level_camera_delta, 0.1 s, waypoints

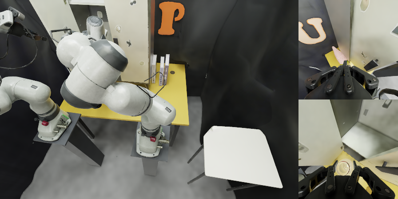R -354 623 849, -27 86 43, 86 1 51, 58. L -669 493 848, 49 71 51, 73 -1 -69, 0. Camera 1105, 0 80 60, 100 0 0

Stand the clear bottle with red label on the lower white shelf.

R471483509500498499499 L514497498503508497499
